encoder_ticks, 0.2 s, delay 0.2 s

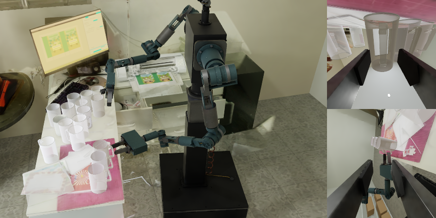R joints -50 89 53 -61 83 64 7, 570 88 219, 1 90 -43, 18 -42 -89, 30. L joints -78 -91 134 -72 107 76 64, 536 313 68, 89 46 1, -46 89 1, 45. Torso joints 140. Base. Camera 361 1636 1222, -5 -82 -56, -100 6 0
1475,3059,2656,1357,2988,2775,2131,30,1156,1013,3570,1227,3261,2915,2778,45,140,0,0,2048

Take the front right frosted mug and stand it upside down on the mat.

1475,3059,2656,1357,2988,2775,2131,30,1180,1014,3582,1178,3265,2921,2813,45,140,0,0,2048
